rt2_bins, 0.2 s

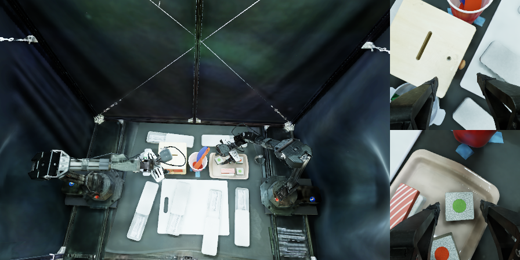R 187 -154 30, -33 55 -77, 86 52 0, 51. L 92 133 171, 26 -43 -86, -86 -51 -1, 52. Camera -212 -6 1234, 43 0 -90, 3 -100 2

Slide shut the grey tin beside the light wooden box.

0 128 128 136 128 128 129 41 128 128 128 128 128 128 43
